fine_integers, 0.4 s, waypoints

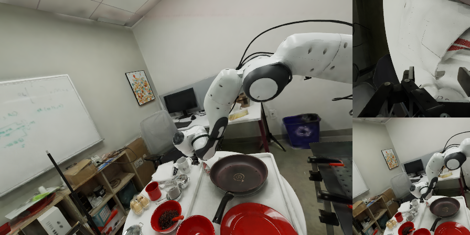R 768 -92 119, 21 -61 -77, -9 77 -63, 63. Camera 260 602 626, 62 -76 -21, -77 -53 -35
76821,-9169,11886,-2299,27951,-9860,6325

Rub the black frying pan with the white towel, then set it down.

79167,-11686,7467,-2721,27920,-9478,6399
